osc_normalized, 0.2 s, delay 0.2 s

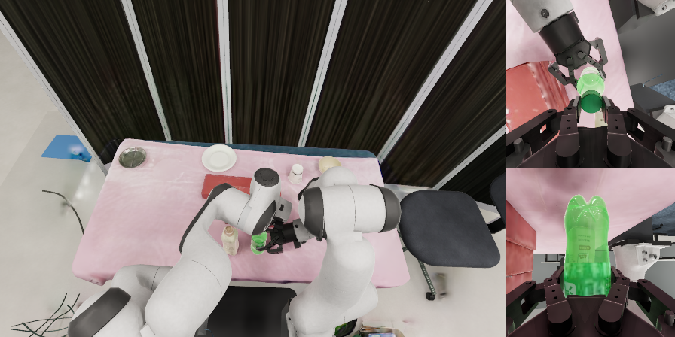R 251 -30 102, -22 92 -33, -97 -23 0, 57. L 251 -30 252, 0 0 -100, -97 25 0, 28. Camera -157 -11 1204, 57 2 -82, 8 -100 3

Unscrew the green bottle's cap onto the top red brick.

[0.000, 0.000, 0.000, 0.000, 0.000, 0.000, 0.59, 0.000, 0.000, 0.000, -0.003, 0.000, 0.398, 1.00]
